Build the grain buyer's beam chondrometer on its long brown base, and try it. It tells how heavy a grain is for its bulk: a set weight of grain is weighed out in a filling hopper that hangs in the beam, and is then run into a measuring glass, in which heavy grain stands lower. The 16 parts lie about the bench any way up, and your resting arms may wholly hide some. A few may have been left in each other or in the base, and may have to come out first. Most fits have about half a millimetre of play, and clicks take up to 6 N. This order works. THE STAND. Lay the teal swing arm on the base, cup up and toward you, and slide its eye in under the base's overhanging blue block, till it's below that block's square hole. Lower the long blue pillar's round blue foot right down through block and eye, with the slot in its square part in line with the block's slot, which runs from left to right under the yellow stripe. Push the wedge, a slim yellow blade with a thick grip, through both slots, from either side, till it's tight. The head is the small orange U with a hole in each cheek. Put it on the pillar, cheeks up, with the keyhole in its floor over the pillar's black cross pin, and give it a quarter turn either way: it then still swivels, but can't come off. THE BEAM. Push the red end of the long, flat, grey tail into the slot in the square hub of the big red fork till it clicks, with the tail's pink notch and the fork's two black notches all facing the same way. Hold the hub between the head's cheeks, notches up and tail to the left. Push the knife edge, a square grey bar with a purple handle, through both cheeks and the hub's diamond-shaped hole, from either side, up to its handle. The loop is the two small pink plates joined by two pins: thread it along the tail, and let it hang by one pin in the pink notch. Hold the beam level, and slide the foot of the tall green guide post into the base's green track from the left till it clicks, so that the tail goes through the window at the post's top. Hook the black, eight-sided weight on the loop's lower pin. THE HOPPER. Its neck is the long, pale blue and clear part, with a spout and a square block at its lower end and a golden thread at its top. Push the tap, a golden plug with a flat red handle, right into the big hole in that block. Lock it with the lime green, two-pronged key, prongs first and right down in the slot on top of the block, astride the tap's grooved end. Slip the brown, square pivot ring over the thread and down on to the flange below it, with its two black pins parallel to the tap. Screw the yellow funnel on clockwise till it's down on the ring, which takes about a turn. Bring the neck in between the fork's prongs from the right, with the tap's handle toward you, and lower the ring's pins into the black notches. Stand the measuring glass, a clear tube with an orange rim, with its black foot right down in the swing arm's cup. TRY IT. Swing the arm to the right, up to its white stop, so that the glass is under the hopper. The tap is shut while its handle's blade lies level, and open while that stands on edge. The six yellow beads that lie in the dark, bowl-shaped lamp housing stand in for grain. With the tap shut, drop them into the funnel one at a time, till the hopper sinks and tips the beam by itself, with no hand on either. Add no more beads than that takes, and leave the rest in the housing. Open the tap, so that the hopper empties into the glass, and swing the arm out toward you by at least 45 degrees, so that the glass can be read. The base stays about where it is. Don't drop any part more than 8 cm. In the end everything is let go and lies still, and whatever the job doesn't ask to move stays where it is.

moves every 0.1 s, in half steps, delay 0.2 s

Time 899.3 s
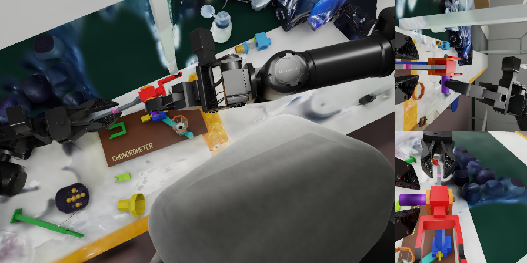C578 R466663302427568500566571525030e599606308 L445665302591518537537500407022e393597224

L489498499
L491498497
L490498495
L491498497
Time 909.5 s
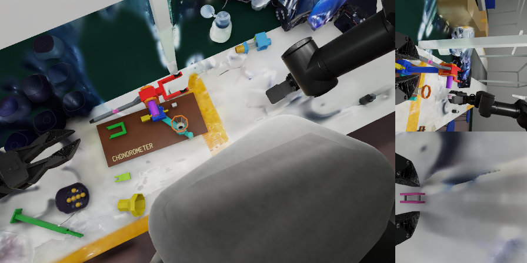C578 R598715342544587523454500589038e592582315 L422656282578518560561500421022e390590188

hold
R500500500502500499462
R500500500502500499462
R499502498498500501473
R499502498498500501484
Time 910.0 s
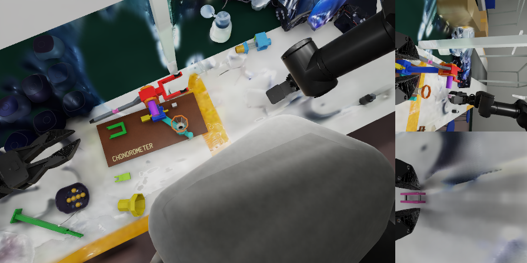C578 R598715342545586524454500589022e592582315 L422656282578518560561500421022e390590188

R501500497500500500484
R501500497500500500484
hold
hold
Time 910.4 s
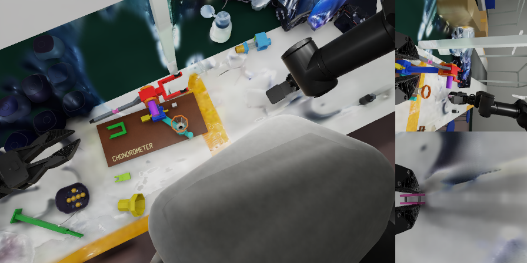C578 R598715342544586523454500589017e592582315 L422656282578518560561500421022e391590187

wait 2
L423484502499484503500e507498470
L283446485499456503500e521502422
L249426465503446501500e528506411
L364454474504470501500e518508450
L470486491502494499500
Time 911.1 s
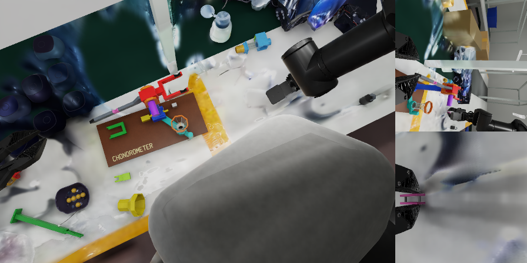C578 R598715342544586523454500589017e592582315 L397650280566519573574499433022e392590180

hold
hold
hold
R500474500
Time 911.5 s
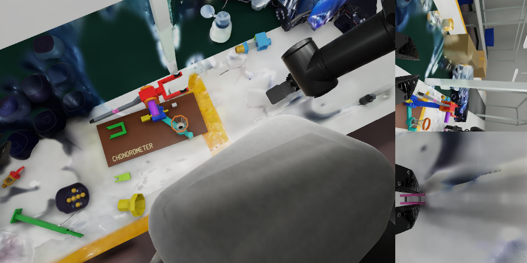C578 R598715342544586523454500589017e592582315 L386646278560518578579501439022e394591175

R500446500
R497426509
R495422512
R495406510
R494390508
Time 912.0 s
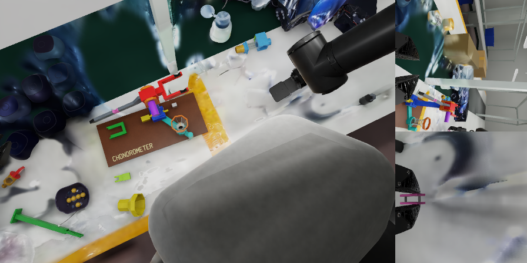C578 R599705341545587522454501589017e595573313 L386646278560518578579500439022e394591175

R491380511503500503490e535404459
R491380511e537406450
R491382511
R491380511
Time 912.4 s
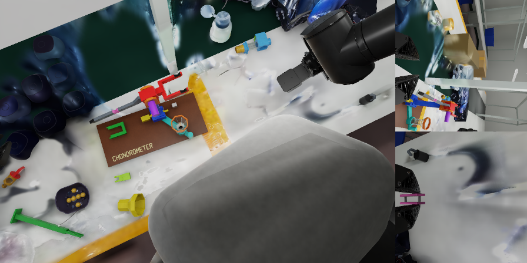C578 R598684340544587521454502589017e600555307 L386646278560518578579500439022e394591175

R492378513
R492378513505498503490
R491380511e526430418
R491382511e550462421
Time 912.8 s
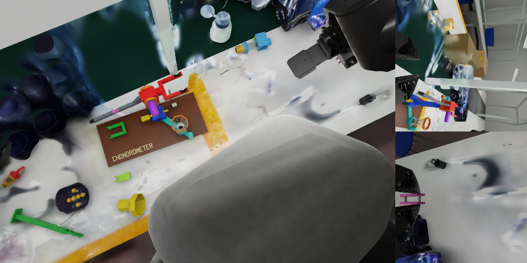C578 R596661339543588520454502589016e604538295 L386646278560518578579500439022e394591175

R468406506502500508490
R449428497500500513490
R437452495498500513490
R429474495498500513490
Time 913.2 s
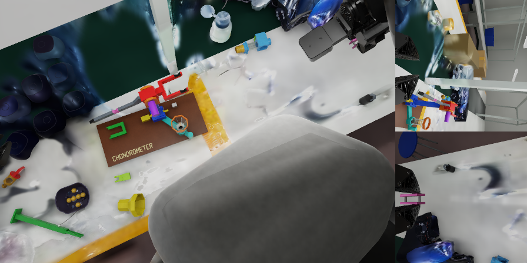C578 R592641338541589519454502589016e610530282 L386646278560518578579500439022e394591175

R432486492496500514490e516526518
R432492490496500514490e518534524
R425498488497500516490
R424498486494500514490
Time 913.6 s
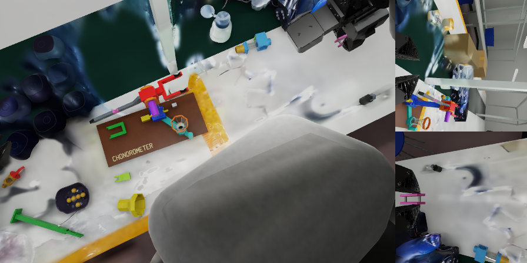C578 R581637336534593516455501589016e612530281 L386646278560518578579500439022e394591175

R452496494497500509490
R453496496499500509490
R438498488495500512490e494520527
R427496488496500514490e489522531
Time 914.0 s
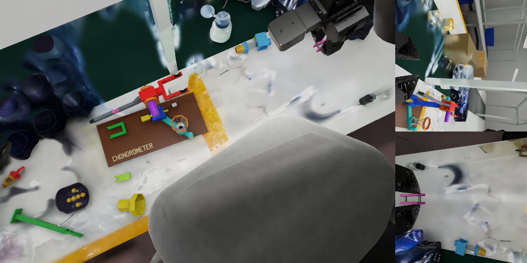C578 R568637332525596512455501589016e611534286 L386646278560518578579500439022e394591175

R451498492497500511490
R450496495497500509490
R438498488495502512490
R427496488496500514490
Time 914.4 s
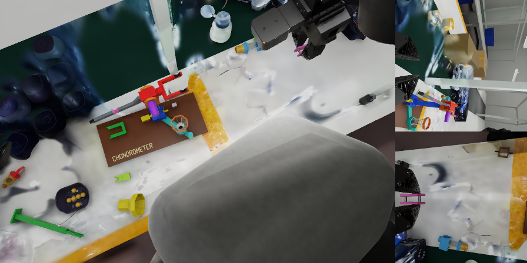C578 R555637329516598507455501589016e609537291 L386646278560518578579500439022e394591175

R452496494499500509490
R452496494499500509490
R438498488495500512490
R427498488494500514490
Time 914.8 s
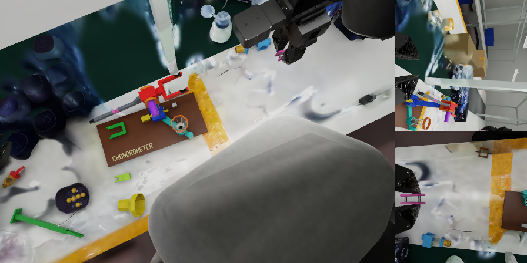C578 R544636326508600503456501590016e605538294 L386646278560518578579500439022e394591175

R452498494497500509490
R453498492497500509490
R437498487495502512490
R426496486496500514490
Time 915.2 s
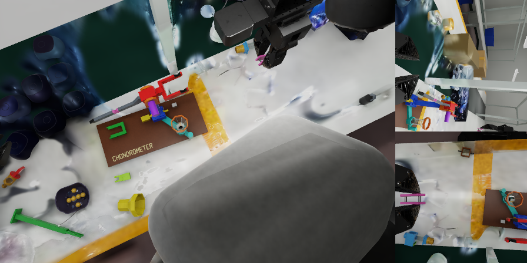C578 R532637323500600499456501590016e601539298 L386646278560518578579500439022e394591175

R451496492499500509490
R451498492497500509490
R438498488494502513490
R427498483494500514490
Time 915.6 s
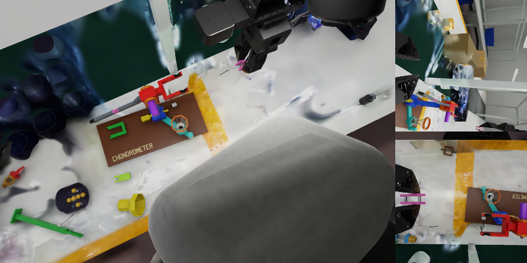C578 R521636319492600495456501590016e596540300 L386646278560518578579500439022e394591175

R453498492499500509490
R453498490496500508490
R437498487495502512490
R426498484494500514490
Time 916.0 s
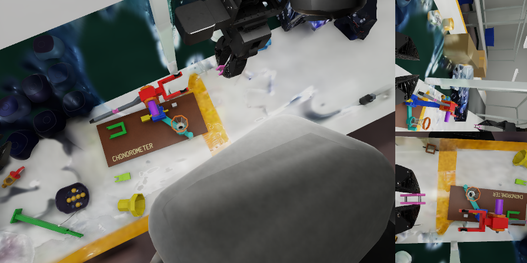C578 R510636316485598491457501590016e592541303 L386646278560518578579500439022e394591175

R453498490497500509490
R453498492497502509490
R437498487495502512490
R426498484494500513490
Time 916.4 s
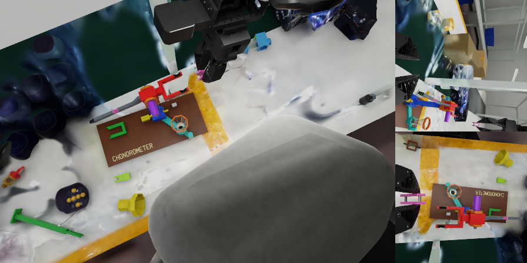C578 R498636313476596488457501590016e586543306 L386646278560518578579500439022e394591175

R453498490496500508490
R453498492497500509490
R437498487494500514490
R427500481494500514490
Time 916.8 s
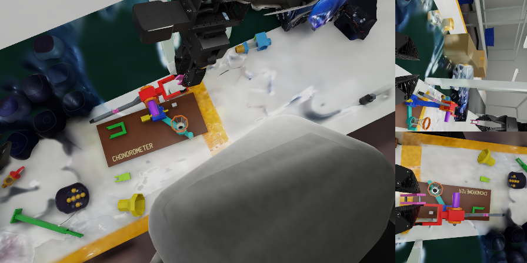C578 R487636310469594484457502590016e581545308 L386646278560518578579500439022e394591175

R455500489496502508490
R452498488496502508490
R437498487495502512490
R426498479494500514490
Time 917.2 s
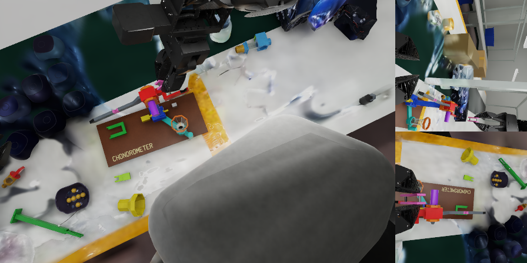C578 R476636307463591480457502590016e577547310 L386646278560518578579500439022e394591175

R455500489497500509490
R452500488495500510490
R437498487494502513490
R429498481494500513490
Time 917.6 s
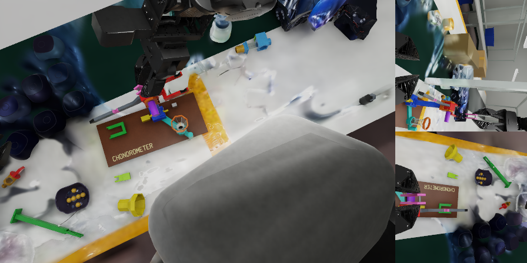C578 R464636304454586477458502591016e571551312 L386646278560518578579500439022e394591175

R454498487496500508490
R452500488497502509490
R435498487494502513490
R428500479492500513490
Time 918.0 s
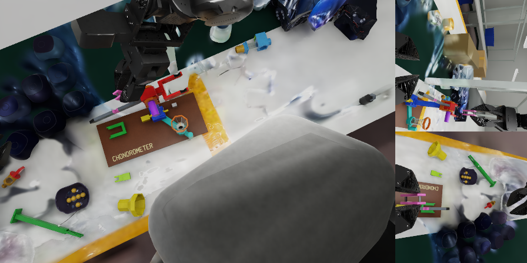C578 R452636301448581474458503591016e565555313 L386646278560518578579500439022e394591175

R454500487496500508490
R454500487497500509490
R436496485494502513490
R429500481494502513490
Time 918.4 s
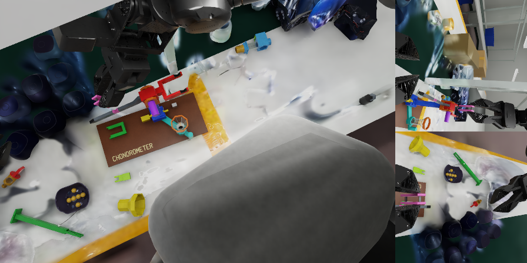C578 R441636298442576470458503591016e558559314 L386646278560518578579500439022e394591175

R452498488497502509490e475532502
R454508487497500509490e476540503
R439514486494500513490
R442518483493502511490
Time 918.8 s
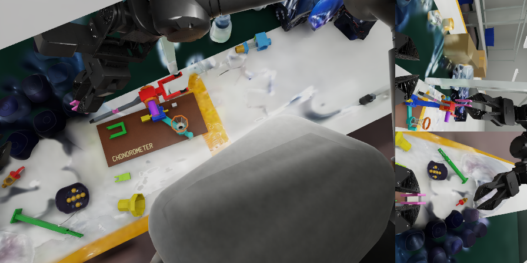C578 R430636294436569468458503591016e552565314 L386646278560518578579500439022e394591175

R456536489496502508490
R463552491498500507490
R475554493497500503490
R484558497
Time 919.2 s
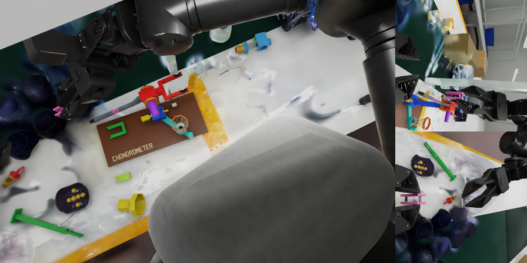C578 R419641292430563466458503591016e546574313 L386646278560518578579500439022e394591175

R489566499499502503490e491558497
R493578498e492566494
R495548497
R492540496
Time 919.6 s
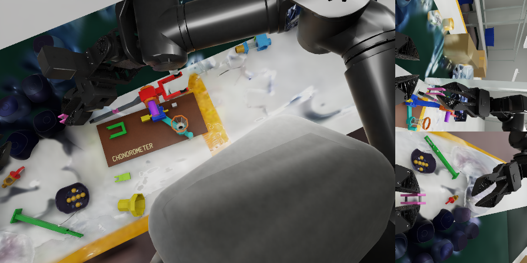C578 R416651291429562465458503591016e543582313 L386646278560518578579500439022e394591175

R491546499
R497554497
R496542499e497542490
R496532499501500502490e499538492
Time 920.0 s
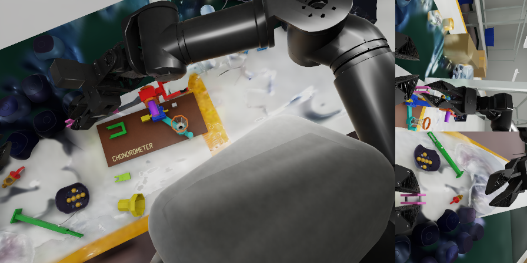C578 R415663291429561465459504591016e542591311 L386646278560518578579500439022e394591175

R493516498
R504508505
R511502507
R513504508
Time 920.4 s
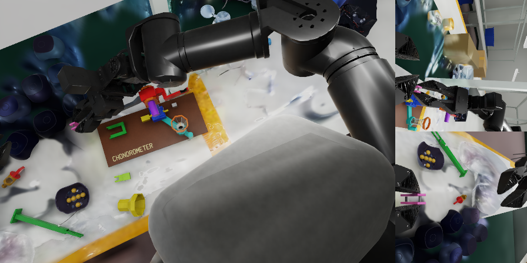C578 R415668290428560465459504591016e542596310 L386646278560518578579500439022e394591175

R511502507
R510502505e513514502
R508502506e515516501
R508498504
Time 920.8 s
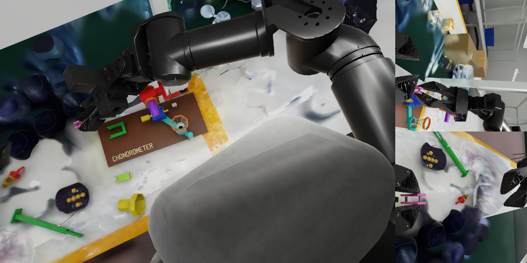C578 R417669291428560465459504591016e543596311 L386646278560518578579500439022e394591175

R506498504
R501500504
hold
hold
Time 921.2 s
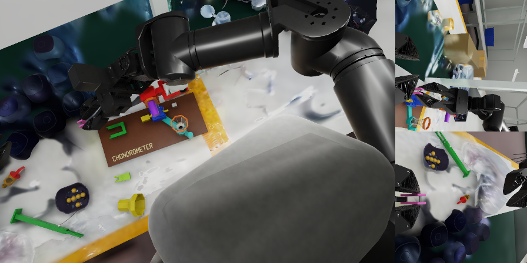C578 R419669292428560465459504591016e546598311 L386646278560518578579500439022e394591175

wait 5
R503500503499502498490
R508500506501502496490
R506498504
R501496504
hold
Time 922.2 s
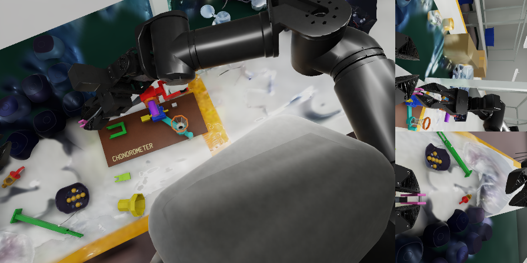C578 R420670292429562466459504591017e546598312 L386646278560518578579500439022e394591175

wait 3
R506498504
R510498505
R510500505
R507500502
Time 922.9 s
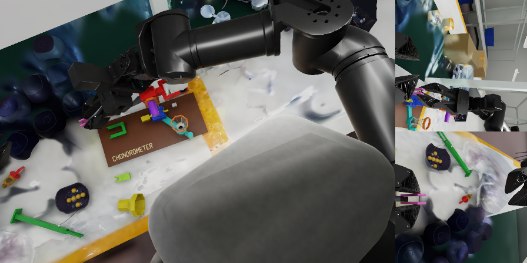C578 R421669293429562466459504591017e547598312 L386646278560518578579500439022e394591175

hold
hold
hold
hold
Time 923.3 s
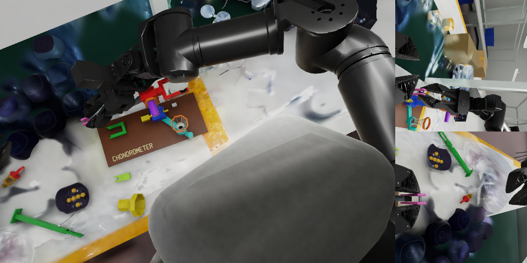C578 R422669294429562466460504591017e548597312 L386646278560518578579500439022e394591175

R510500505
R520498508
R525496511
R524496509
R533494512
R543494516502500499490
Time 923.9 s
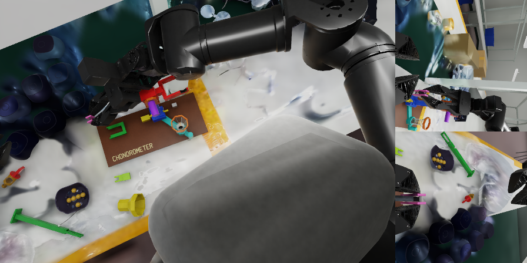C578 R426669295429562466460504591017e552596314 L386646278560518578579500439022e394591175

R543492518
R540494514
R529496512
R524498509
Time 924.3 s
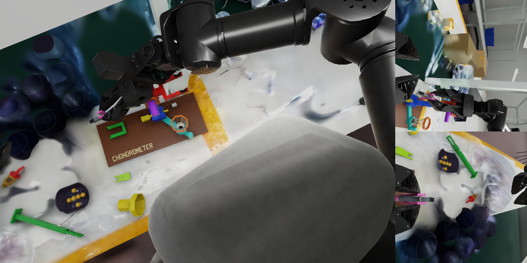C578 R434667298429562466460504592017e559595316 L386646278560518578579500439022e394591175

R521496508
R521498508
R516498505
R512498505
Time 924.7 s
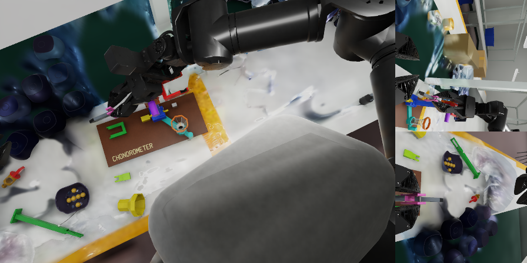C578 R439667301429562467460504592017e564594316 L386646278560518578579500439022e394591175

R507500502
R503504501
R502510499
R502512499
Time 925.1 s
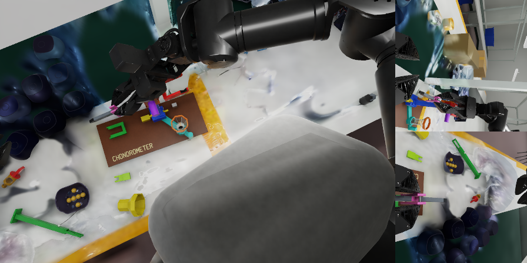C578 R441666301429562467460504592017e566593317 L386646278560518578579500439022e394591175

R502514499
R502508499
R502504499
hold
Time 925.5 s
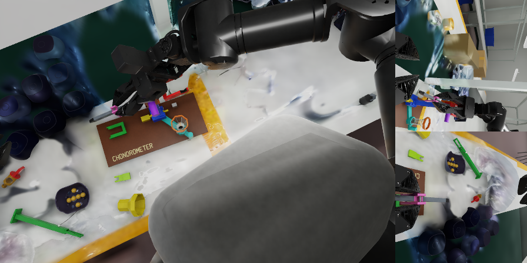C578 R441668302429562467460503592017e566594317 L386646278560518578579500439022e394591175

hold
R499502498500500500514
R499502498500500500512
R500502500500500500510
hold
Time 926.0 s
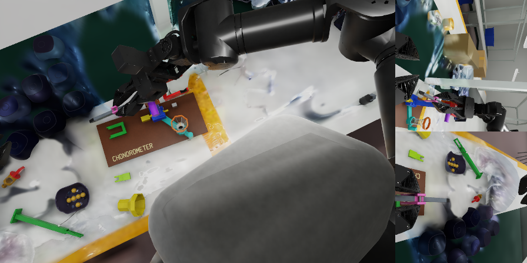C578 R441668302429562467460504592021e566594317 L386646278560518578579500439022e394591175

hold
hold
hold
hold
